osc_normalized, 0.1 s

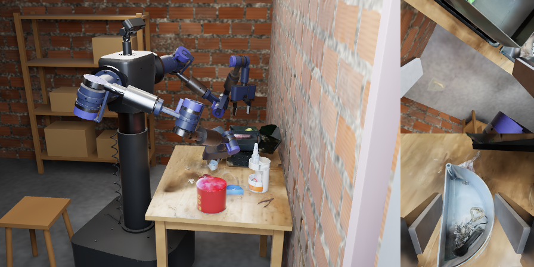R 351 139 49, -40 54 -74, 80 60 1, 49. L 415 482 236, -5 0 -100, -66 -75 3, 90. Camera 934 -1680 909, -32 88 -34, 94 34 0

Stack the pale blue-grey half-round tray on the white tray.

[0.005, -0.112, 0.024, -0.015, 0.004, 0.068, 0.05, 0.000, 0.000, 0.000, 0.000, 0.000, 0.000, -0.99]
